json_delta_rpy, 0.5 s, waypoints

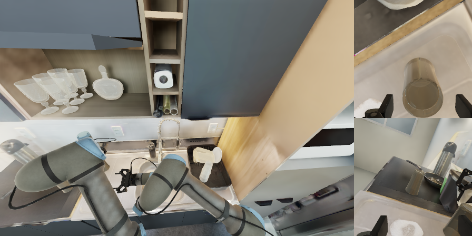R 447 396 168, 8 98 -17, 93 -1 36, 87. L 645 586 124, 0 -1 -100, 87 -50 0, 78. Camera 51 4 1042, 78 -8 -62, -8 -100 3

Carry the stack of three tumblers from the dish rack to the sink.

{"right": {"position": {"x": 0.0, "y": 0.4, "z": -2.4}, "rotation": {"roll": 0.0, "pitch": 6.8, "yaw": -1.5}, "grip": 0.99}, "left": {"position": {"x": -0.1, "y": -0.1, "z": 7.8}, "rotation": {"roll": 0.2, "pitch": -0.1, "yaw": 0.2}}}
